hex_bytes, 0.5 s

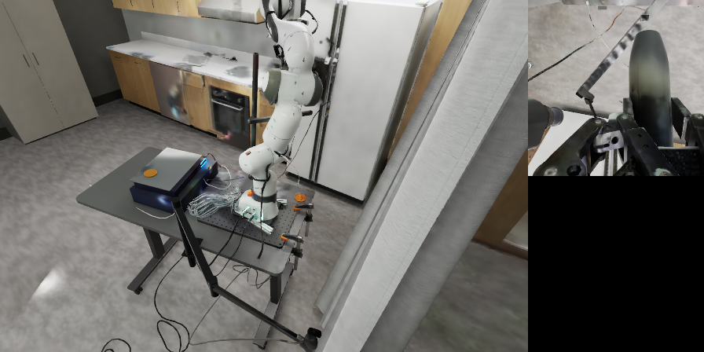R 113 399 1398, 2 100 6, -93 -1 37, 40. Camera 1027, 0 61 79, 100 0 0

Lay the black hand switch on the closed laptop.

70DB017C77D279E62AFFF
